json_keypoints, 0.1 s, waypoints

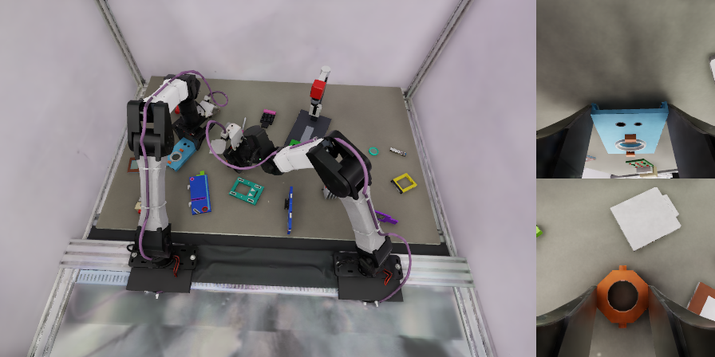R 356 135 22, 40 75 -52, 88 -47 1, 50. L 430 303 13, -3 0 -100, -51 -86 2, 74. Camera -192 -1 869, 49 1 -87, 4 -100 2
{"right": {"points": [307.7, 44.5, 84.4, 325.4, 151.3, 21.9, 386.9, 118.8, 22.6]}, "left": {"points": [433.9, 303.5, 133.0, 406.7, 262.8, 13.9, 454.1, 343.6, 12.3]}}

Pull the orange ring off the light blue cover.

{"right": {"points": [307.7, 43.9, 83.4, 316.6, 154.4, 20.1, 393.9, 113.7, 20.2]}, "left": {"points": [433.8, 304.9, 130.9, 403.1, 257.2, 12.1, 456.1, 351.3, 9.8]}}
